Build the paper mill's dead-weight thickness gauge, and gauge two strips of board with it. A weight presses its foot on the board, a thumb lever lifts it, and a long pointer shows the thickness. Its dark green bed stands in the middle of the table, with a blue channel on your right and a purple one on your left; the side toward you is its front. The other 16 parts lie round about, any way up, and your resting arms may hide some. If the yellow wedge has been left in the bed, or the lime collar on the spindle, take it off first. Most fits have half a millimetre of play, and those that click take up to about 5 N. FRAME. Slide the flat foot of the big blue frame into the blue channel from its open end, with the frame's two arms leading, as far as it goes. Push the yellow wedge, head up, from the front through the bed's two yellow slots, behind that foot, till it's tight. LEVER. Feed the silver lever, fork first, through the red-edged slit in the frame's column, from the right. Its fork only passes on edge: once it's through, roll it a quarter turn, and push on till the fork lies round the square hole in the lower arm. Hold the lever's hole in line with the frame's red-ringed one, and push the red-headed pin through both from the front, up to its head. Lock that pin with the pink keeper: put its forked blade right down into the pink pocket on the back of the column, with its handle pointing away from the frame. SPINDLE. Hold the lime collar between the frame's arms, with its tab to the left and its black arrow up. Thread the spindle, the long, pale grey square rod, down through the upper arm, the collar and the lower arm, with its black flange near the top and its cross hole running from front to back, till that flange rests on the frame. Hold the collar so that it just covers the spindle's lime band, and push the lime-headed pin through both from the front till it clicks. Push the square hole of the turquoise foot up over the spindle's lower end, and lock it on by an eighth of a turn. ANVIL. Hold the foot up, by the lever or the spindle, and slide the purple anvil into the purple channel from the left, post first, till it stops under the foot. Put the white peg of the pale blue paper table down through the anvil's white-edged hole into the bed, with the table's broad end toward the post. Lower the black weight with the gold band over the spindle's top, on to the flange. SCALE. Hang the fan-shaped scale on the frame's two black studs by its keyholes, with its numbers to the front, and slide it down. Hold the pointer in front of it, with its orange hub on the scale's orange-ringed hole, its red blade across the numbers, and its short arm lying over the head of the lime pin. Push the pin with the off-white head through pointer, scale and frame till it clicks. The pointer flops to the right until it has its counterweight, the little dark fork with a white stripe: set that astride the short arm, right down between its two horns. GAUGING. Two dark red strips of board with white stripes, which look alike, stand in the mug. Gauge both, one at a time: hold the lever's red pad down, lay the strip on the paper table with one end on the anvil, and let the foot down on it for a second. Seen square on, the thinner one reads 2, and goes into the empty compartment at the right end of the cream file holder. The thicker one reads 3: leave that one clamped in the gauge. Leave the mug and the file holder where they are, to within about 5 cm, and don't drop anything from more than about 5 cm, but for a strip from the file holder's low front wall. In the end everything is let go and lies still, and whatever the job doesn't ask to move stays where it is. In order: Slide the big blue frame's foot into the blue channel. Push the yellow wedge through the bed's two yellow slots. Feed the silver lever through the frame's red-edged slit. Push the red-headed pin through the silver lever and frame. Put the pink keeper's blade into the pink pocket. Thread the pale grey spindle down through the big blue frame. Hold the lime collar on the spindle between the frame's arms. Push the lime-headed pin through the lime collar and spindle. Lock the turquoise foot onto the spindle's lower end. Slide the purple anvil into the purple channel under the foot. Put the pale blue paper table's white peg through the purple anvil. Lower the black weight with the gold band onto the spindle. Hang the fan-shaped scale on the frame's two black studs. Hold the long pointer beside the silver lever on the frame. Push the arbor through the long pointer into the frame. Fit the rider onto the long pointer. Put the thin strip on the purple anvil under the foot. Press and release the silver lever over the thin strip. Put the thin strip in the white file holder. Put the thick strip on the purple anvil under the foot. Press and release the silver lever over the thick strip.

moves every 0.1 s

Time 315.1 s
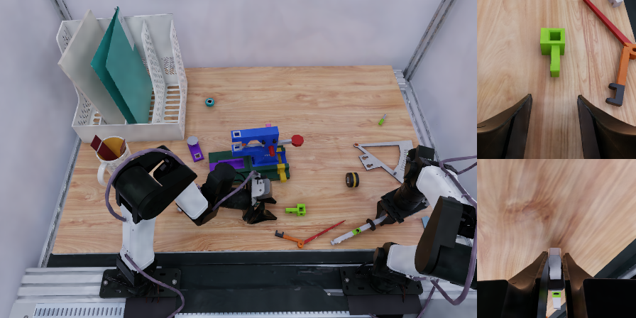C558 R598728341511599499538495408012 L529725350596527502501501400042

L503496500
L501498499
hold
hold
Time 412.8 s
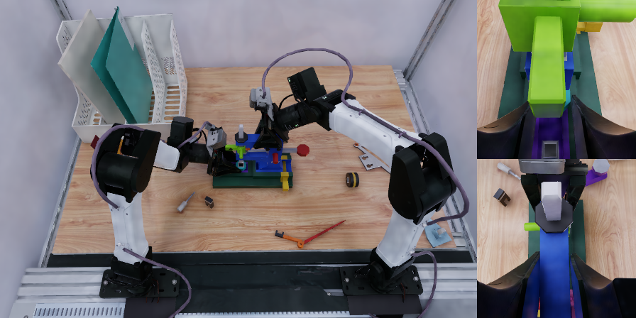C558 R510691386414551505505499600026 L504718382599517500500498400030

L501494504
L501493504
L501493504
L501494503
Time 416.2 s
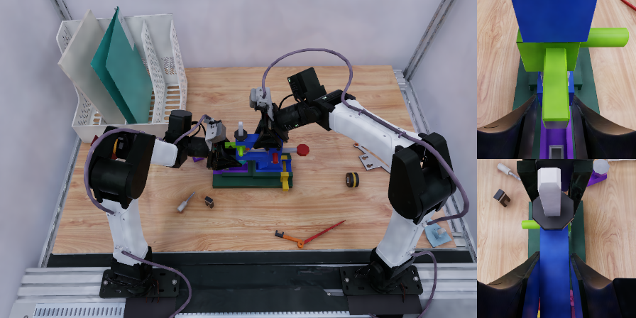C558 R509691386414551505505499600026 L504711383599516500500501400030

L499506499
L499506499
L499506499
L499506499
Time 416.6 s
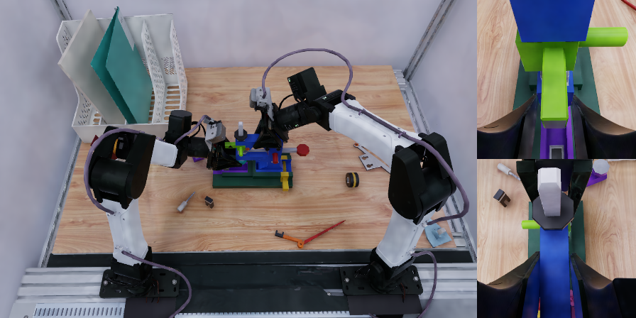C558 R509691386414551505505499600026 L504711383599515501500502400030

L499507499
L500507499
L500506499
L500504499
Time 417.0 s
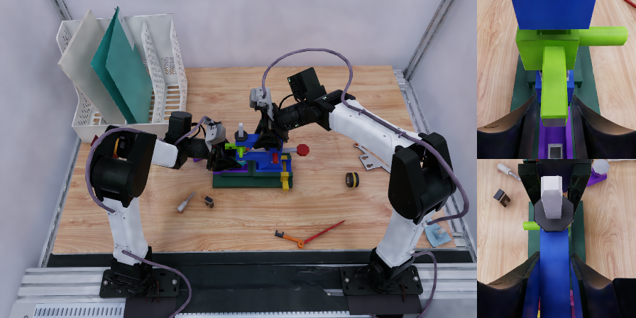C558 R509691386414551505505499600026 L504713383599516500500501400030

L500502500
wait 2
L502500500
L503498501501499500490
L503497502501497500490
L503497504501495500490
L503496505501491500490
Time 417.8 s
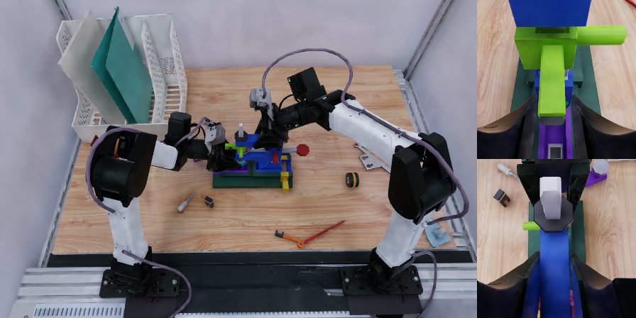C558 R509691386414551505505499600026 L504713383599515502502502400030

L503495506501488500490
L503494507501484500490
L502491509501482499490
L502489509501479499490
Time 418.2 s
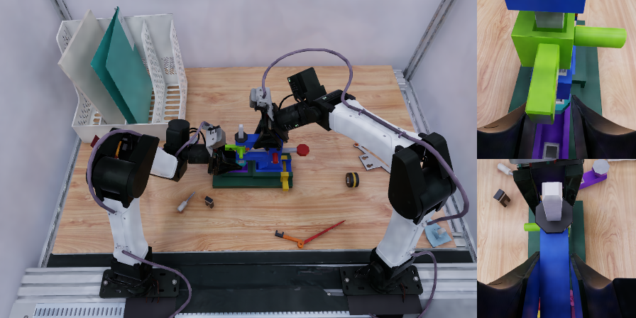C558 R509691386414551505505499600026 L504714384598515513512502401030

L501489509501477499490
L500489509500476499490
L499490510500475499490
L498490510500475499490
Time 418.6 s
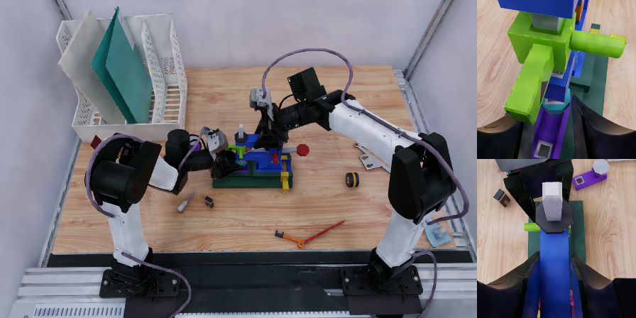C558 R509691386414551505505499600026 L504714384594515530530502404030

L498491510500475499490
L496491510500475498490
L496492510500475498490
L495493510500475498490
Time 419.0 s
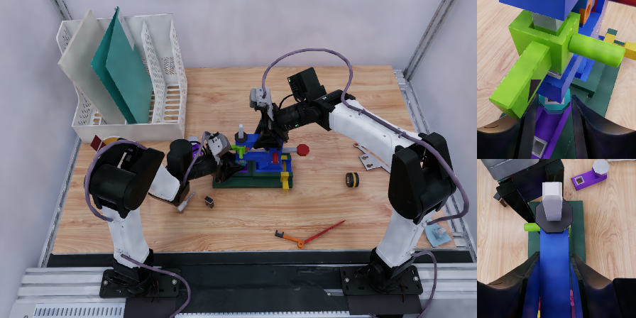C558 R509691386414551505505499600026 L504714385587516546546502411030

L495493509499475498490
L495494509499475498490
L495494508499475498490
L495495507500477498490
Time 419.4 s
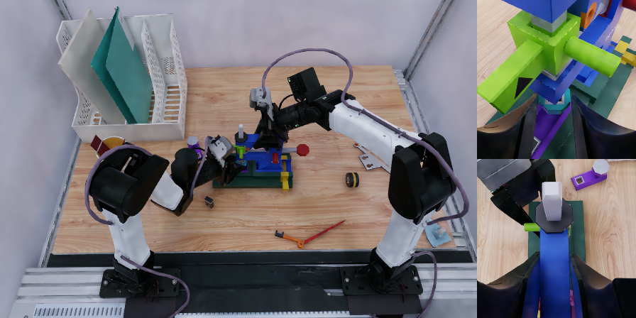C558 R509691386414551505505499600026 L504714385579516560560502420030

L495495505500479499490
L497496503499484499490
L499497501499488499490
L499497501499491499490
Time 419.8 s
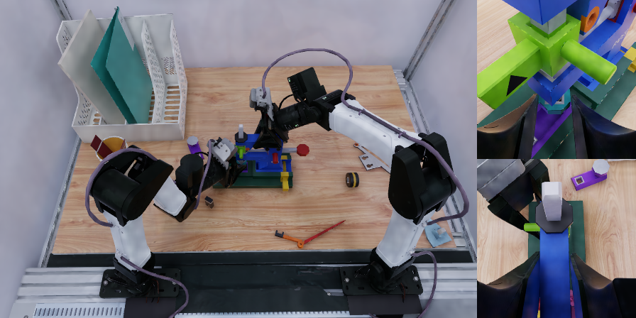C558 R509691386414551505505499600026 L504714386572516568569503427030

L498497500499493499490
L498497500499494499490
L498497500499495499490
L499497500499496499490
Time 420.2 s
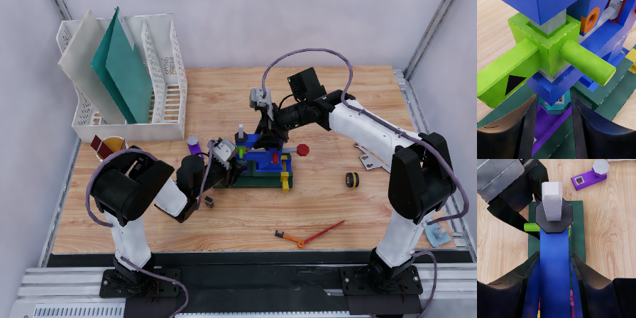C558 R509691386414551505505499600026 L504714386570516569570502428030

L499497499499496499490
L499497500499497499490
L499497500
L499498501
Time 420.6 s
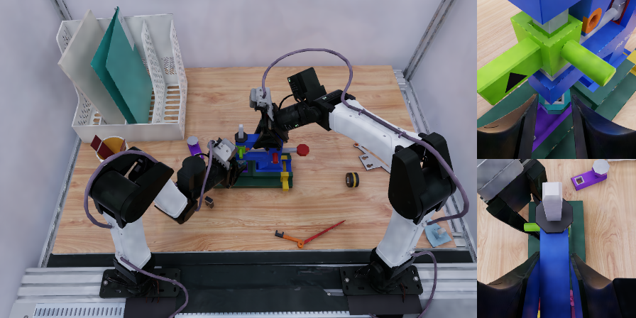C558 R509691386414551505505499600026 L504714386568516571572501431030

L500498501
L500498501
L500498500
L500498500
L500498500
L500498500
L500498500
L500498501501500500537
L500498501501500500537
